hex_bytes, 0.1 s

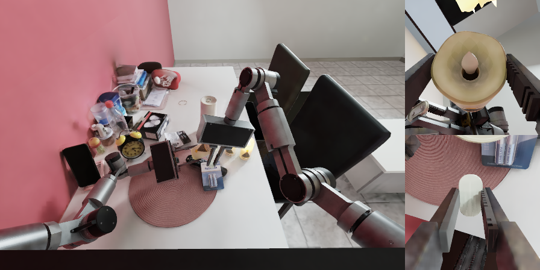R 28 504 366, -28 95 -16, 95 30 12, 17. L -30 555 451, 96 -14 22, -26 -47 84, 52. Base. Camera 674, -1 71 71, 100 1 0

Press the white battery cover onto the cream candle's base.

8498227978808239FBD9F800800800800800800E15800800800
